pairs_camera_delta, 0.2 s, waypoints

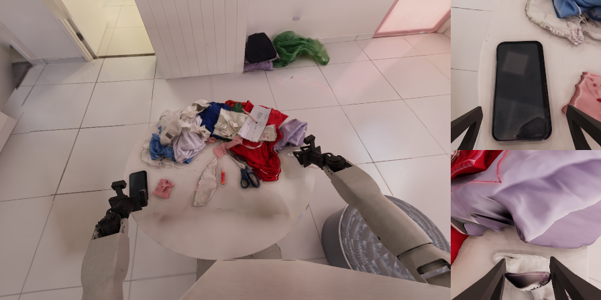R 363 6 905, -36 -28 89, 88 -43 21, 45. L -398 193 794, -13 -28 95, 98 -19 8, 89. Base. Head 0 62. Camera 845, -2 -47 -88

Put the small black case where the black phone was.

R: position x=+2 y=+4 z=-5 grip=-10 | L: position x=+0 y=-1 z=-1 rotation rx=+0.2 ry=+0.0 rz=+0.3 grip=+1 | base forward=+0 left=+0 turn_left=+0.0
